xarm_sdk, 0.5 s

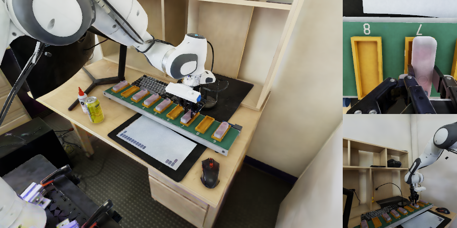R 675 -140 75, -2 1 -100, 1 100 1, 30. Camera 86 -468 632, 62 45 -64, 58 -81 -1
arm.set_servo_cartesian([674.5, -139.8, 74.9, 179.7, -1.0, 179.6])
arm.set_gripper_position(285)

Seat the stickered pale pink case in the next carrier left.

arm.set_servo_cartesian([683.1, -142.9, 83.7, 180.0, 0.0, 179.6])
arm.set_gripper_position(4)
